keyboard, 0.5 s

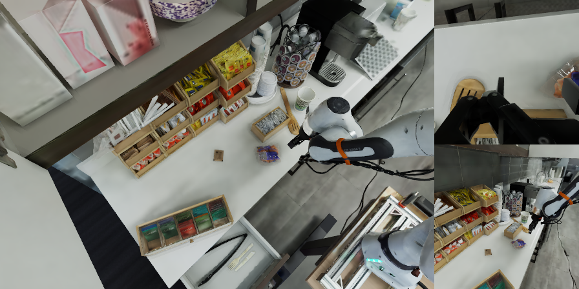R 358 941 474, -6 99 12, -82 2 -58, 67. Camera 1037, 0 90 44, 100 0 0

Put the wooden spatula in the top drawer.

> d35 f47 w77 e15 j1
